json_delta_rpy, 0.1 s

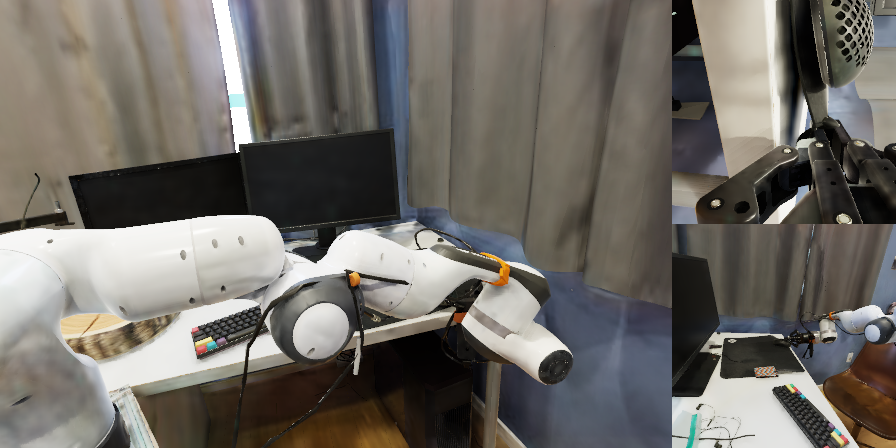R 840 -120 32, 65 74 -17, 11 13 99, 10. Camera 61 -472 533, 63 71 -32, 72 -68 -9

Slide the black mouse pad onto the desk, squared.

{"arm": {"grip": 0.00}}
